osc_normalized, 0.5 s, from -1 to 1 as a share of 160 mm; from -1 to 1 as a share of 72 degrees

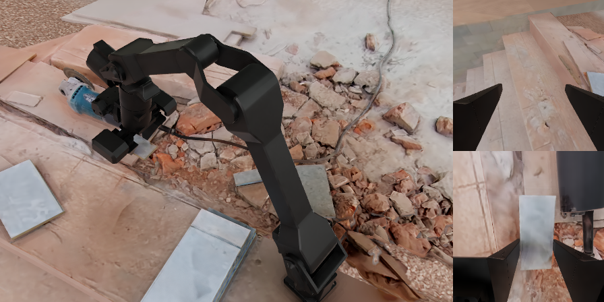R 439 -260 22, 19 5 -98, 23 -97 0, 40. L 357 311 283, 78 2 -62, 2 -100 -1, 86. Camera -123 -7 696, 48 -43 -77, -67 -74 0

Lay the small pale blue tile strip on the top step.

[-0.382, 0.573, 0.097, 0.012, 0.014, 0.258, 1.00, 0.000, 0.000, 0.000, 0.000, 0.000, 0.000, -1.00]
